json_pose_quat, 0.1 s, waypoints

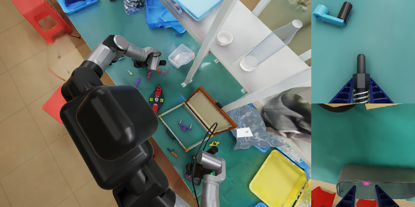R 161 -429 32, -35 -20 -92, 51 -86 0, 27. L 328 454 17, -20 67 -71, 96 29 0, 22. Camera 118 -109 1044, 13 19 -97, 81 -58 0
{"right": {"position": [0.161, -0.429, 0.032], "rotation": [0.053, 0.945, 0.256, -0.198], "gripper": 0.027}, "left": {"position": [0.328, 0.454, 0.017], "rotation": [0.305, -0.553, -0.742, -0.226], "gripper": 0.022}}

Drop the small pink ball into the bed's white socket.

{"right": {"position": [0.160, -0.431, 0.029], "rotation": [0.055, 0.944, 0.254, -0.201]}, "left": {"position": [0.329, 0.453, 0.017], "rotation": [0.308, -0.553, -0.741, -0.227], "gripper": 0.000}}
